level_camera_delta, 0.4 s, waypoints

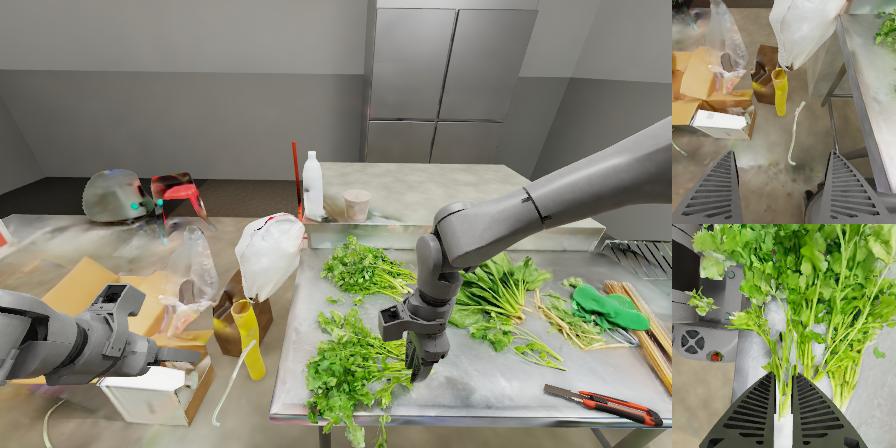R 182 604 358, 0 100 -1, -13 1 99, 21. L -343 519 337, -1 87 50, 100 1 0, 119. Base. Camera 636, 1 51 86, 100 -1 0

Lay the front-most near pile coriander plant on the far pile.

R503429512500505502496 L500500500500500500500 B500500500
